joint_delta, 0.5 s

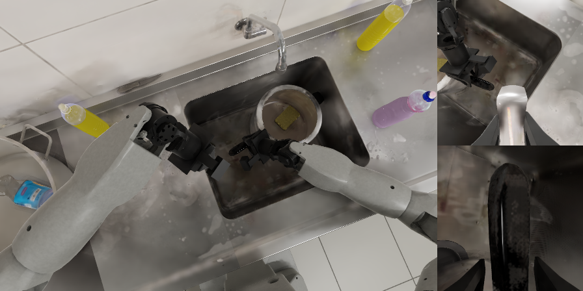R joints -18 -53 48 107 23 -17 39, 525 -161 183, 45 41 -79, 81 18 55, 41. L joints 82 38 -80 -102 24 7 87, 476 -6 500, -37 -34 -86, -57 82 -8, 20. Camera 400 1 1197, 15 -6 -99, -34 -94 0

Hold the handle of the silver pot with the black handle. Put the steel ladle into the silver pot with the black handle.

R500500500500500500500474 L498430501627625405504485
